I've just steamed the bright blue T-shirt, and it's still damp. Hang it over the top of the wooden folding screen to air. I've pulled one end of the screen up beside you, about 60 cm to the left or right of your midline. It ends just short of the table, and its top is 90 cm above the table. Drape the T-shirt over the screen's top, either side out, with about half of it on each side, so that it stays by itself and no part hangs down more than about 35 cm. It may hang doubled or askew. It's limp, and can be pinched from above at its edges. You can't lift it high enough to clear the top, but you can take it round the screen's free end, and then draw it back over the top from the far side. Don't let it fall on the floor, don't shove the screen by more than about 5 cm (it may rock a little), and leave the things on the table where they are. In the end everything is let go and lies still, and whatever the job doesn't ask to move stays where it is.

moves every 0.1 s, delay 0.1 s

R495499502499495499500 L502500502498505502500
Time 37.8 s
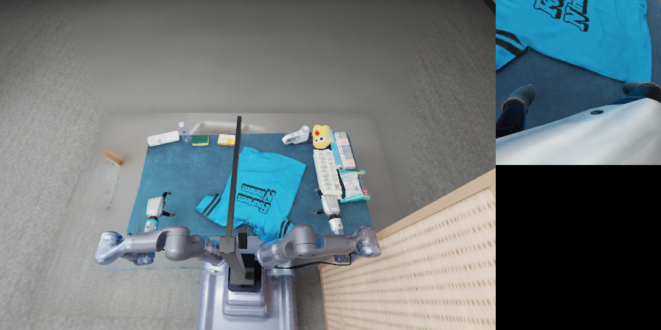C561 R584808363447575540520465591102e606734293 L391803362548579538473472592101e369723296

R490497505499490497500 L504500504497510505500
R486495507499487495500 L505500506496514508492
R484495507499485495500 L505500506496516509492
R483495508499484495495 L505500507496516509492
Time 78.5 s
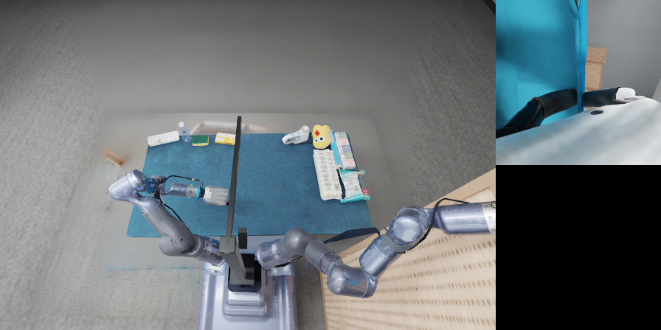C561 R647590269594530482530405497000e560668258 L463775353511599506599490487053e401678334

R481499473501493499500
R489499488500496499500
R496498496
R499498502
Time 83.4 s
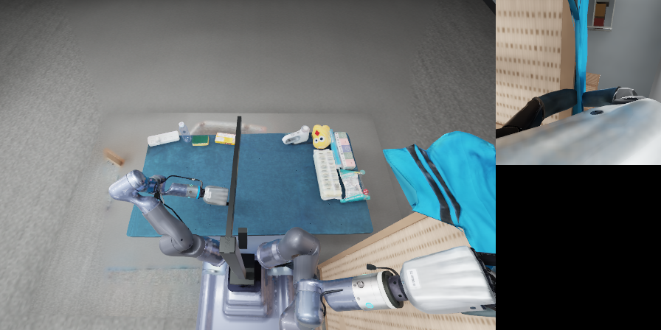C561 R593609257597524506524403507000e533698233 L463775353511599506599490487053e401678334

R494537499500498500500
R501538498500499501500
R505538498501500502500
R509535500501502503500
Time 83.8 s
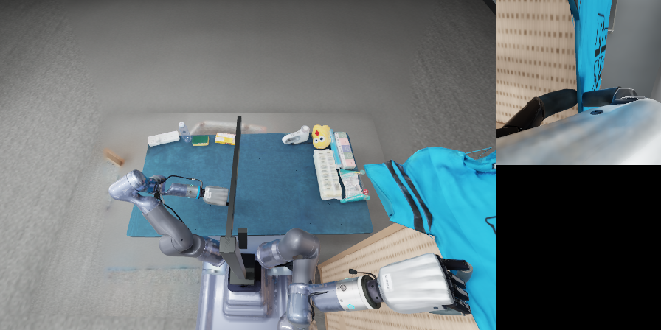C561 R591623257597524507524403508000e533711230 L463775353511599506599490487053e401678334

R511529499501502503500
R510522499500502502500
R510518498500502502500
R509515499500502502500
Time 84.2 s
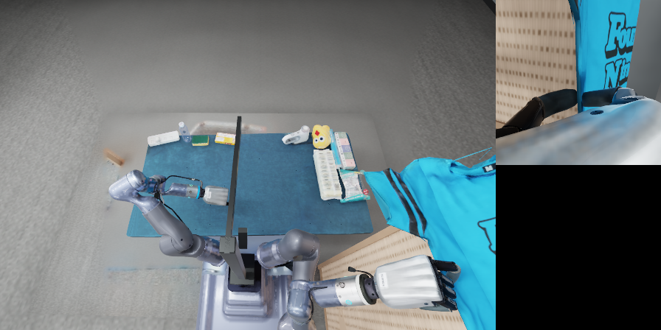C561 R594633257596526504526404508000e533719229 L463775353511599506599490487053e401678334

R509514499
R508512499501502502500
R505508498
R504506498
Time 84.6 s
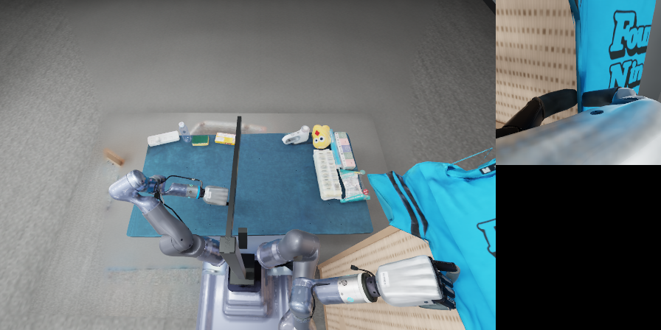C561 R597637257596528503528404507000e534721229 L463775353511599506599490487053e401678334

R505507498
R506509499500501502500
R506508499
R506508499
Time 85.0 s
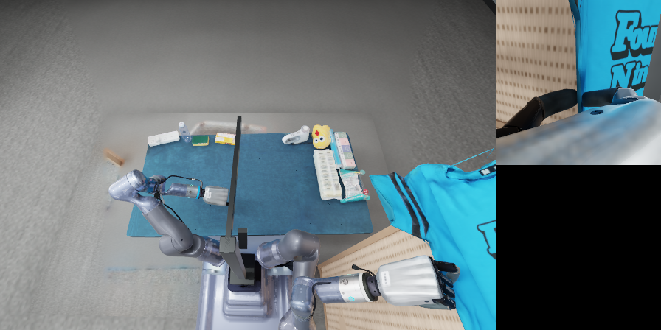C561 R598639257596529501528404507000e534722229 L463775353511599506599490487053e401678334

R505507499
R503505499
R502503499
R502503500
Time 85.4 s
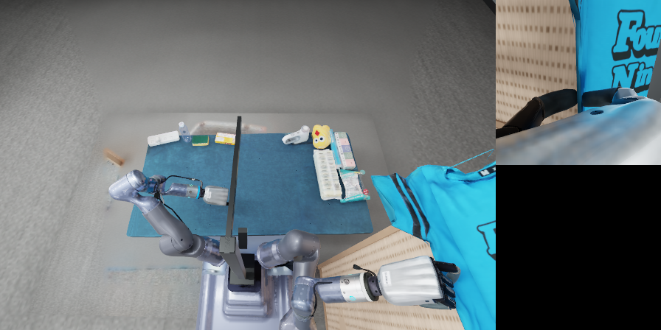C561 R599640257596529501529404507000e535723229 L463775353511599506599490487053e401678334

R502503500
R502502499
hold
hold
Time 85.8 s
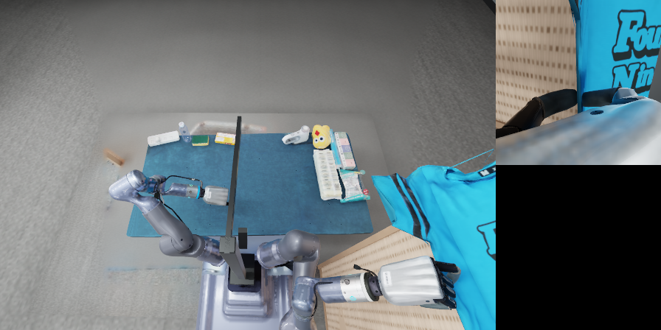C561 R599641257596529501529405507000e535723229 L463775353511599506599490487053e401678334

hold
R500500500500501500525
R500500500500501500525
R500500500500501500515
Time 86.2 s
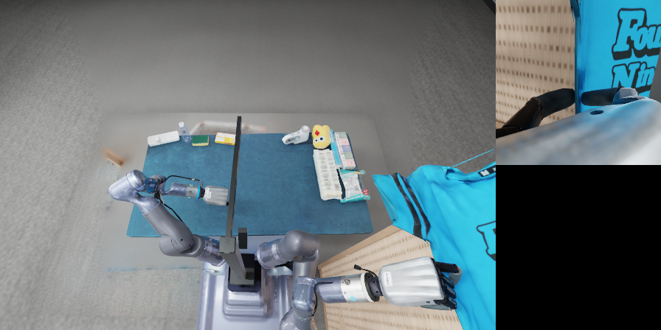C561 R600641257595530501530405506011e535723229 L463775353511599506599490487053e401678334

R499500501500500500505
hold
hold
hold
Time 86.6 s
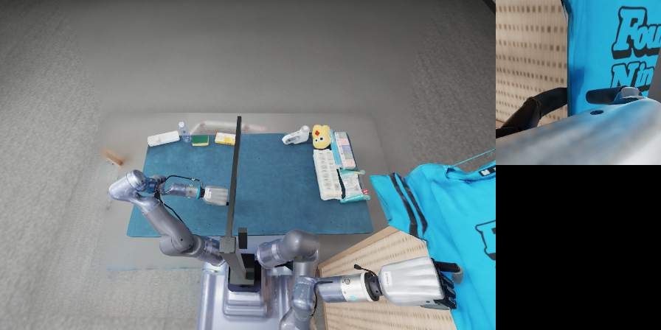C561 R600641257595530501530405506017e535723229 L463775353511599506599490487053e401678334

R500500500500500500529
R500500500500500500529
R500500500500500500514
hold
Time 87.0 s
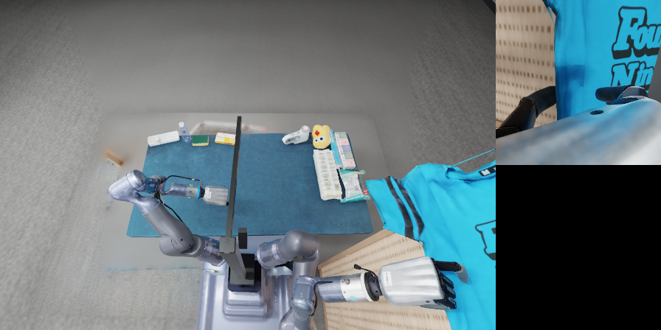C561 R600641257595530501530405506042e535723229 L463775353511599506599490487053e401678334

hold
hold
R500500500500500500514
R500500500500500500514
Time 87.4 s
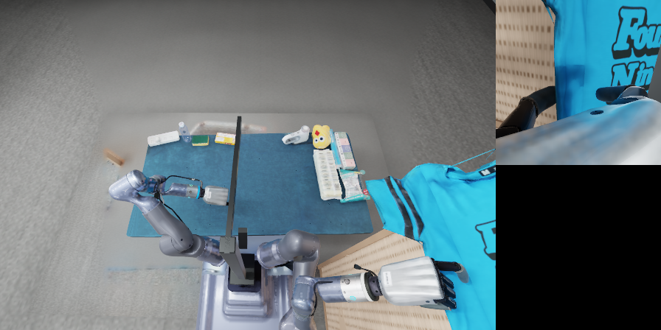C561 R600641257595530501530405506042e535723229 L463775353511599506599490487053e401678334

R500500500500500500508
hold
hold
hold
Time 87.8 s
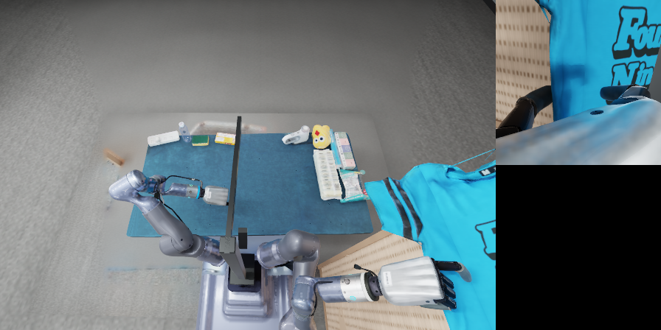C561 R600641257595530501530405506052e534723229 L463775353511599506599490487053e401678334

R493498500
R486497500
R483496500
R486497500
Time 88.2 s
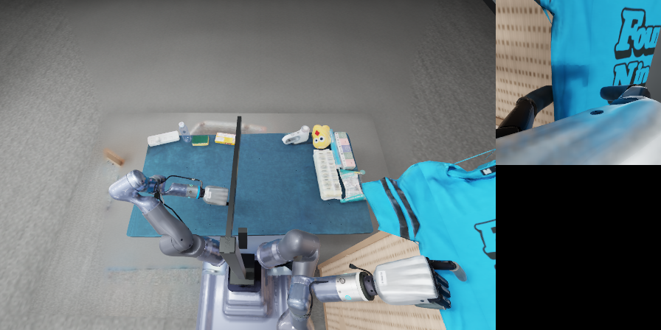C561 R596640257595530501530405506053e532722229 L463775353511599506599490487053e401678334

R489497500
R492498499
R493498499
R493499499
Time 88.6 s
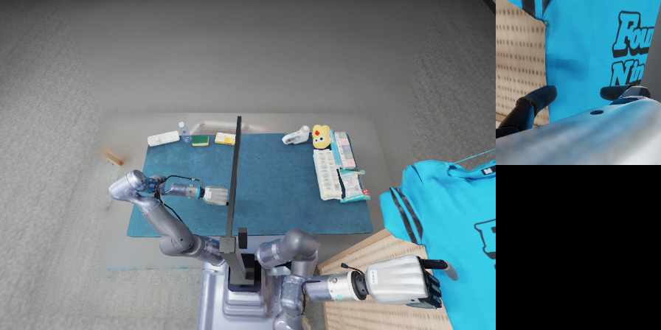C561 R592639258595530501530405506053e530721230 L463775353511599506599490487053e401678334

R493498500
R494498499
R493498499
R496499500
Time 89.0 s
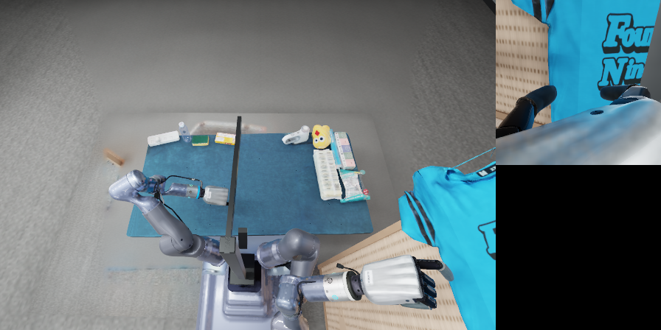C561 R589639258595530501530405506053e528721230 L463775353511599506599490487053e401678334

hold
hold
hold
hold
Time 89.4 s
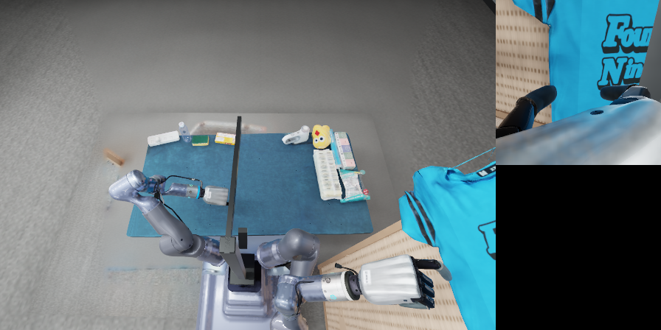C561 R588638258596530500530405506053e528720230 L463775353511599506599490487054e401678334

hold
hold
hold
hold
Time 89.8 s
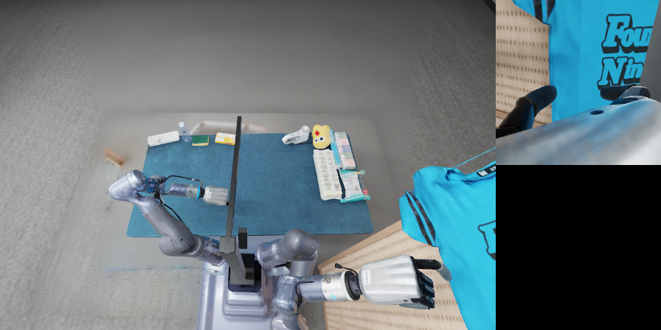C561 R588638258595530501530405506053e528720230 L463775353511599506599490487054e401678334

hold
hold
hold
hold
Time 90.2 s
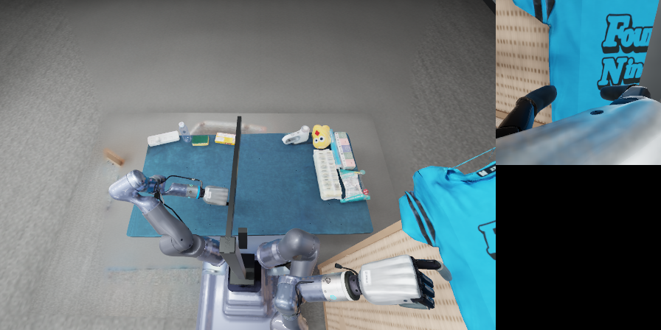C561 R588638258595530501530405506053e528720230 L463775353511599506599490487054e401678334

hold
hold
hold
hold
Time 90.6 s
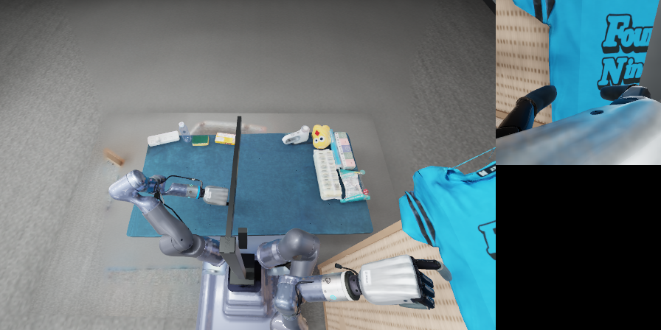C561 R588638258595530501530405506053e528720230 L463775353511599506599490487054e401678334

done
